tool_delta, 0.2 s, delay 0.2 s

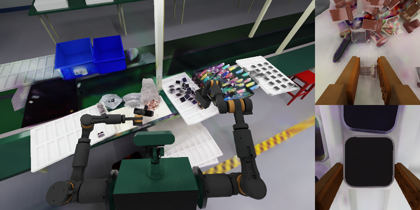R 366 960 738, 6 100 5, 44 2 -90, 47. L -94 985 690, 12 81 57, 98 0 -21, 16. Camera 1001, 0 79 62, 100 0 0

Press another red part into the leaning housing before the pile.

R496504491499532499488 L496497496483500525498
